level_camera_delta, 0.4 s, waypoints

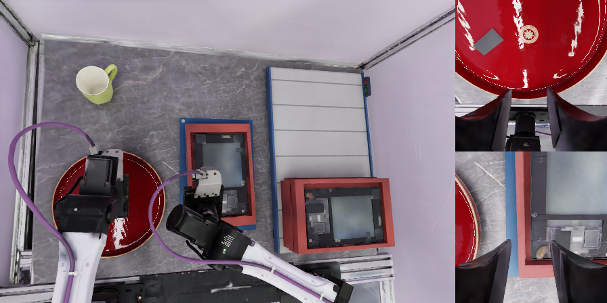R 107 784 -26, -2 80 60, 100 -2 6, 45. L -117 768 -42, -2 99 13, 100 1 2, 40. Camera 900, 23 96 13, 97 -23 0

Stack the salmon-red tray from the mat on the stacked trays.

R477526561516499499501 L500500500500500500501
